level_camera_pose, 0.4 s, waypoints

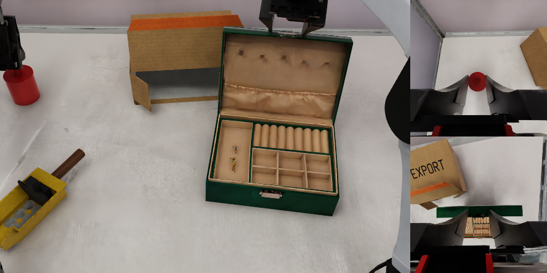R 149 461 690, 7 77 63, 99 1 -13, 53. L -395 578 759, 3 40 92, 100 0 -3, 39. Camera 699, 1 74 67, 100 -1 0
R537615422507577563599501487053 L401645440503540592600500497039

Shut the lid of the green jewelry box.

R538616420509579561599500487054 L401645440503540592600500496040
